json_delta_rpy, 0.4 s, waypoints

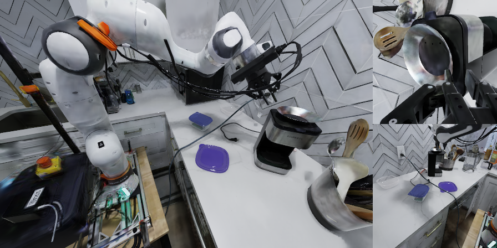R 652 -229 315, 38 -55 -74, -42 61 -67, 24. Camera 157 -478 515, 35 74 -57, 90 -44 -2

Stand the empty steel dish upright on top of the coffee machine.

{"arm": {"position": {"x": -51.6, "y": 29.8, "z": 15.1}, "rotation": {"roll": 0.0, "pitch": -0.6, "yaw": -0.4}}}
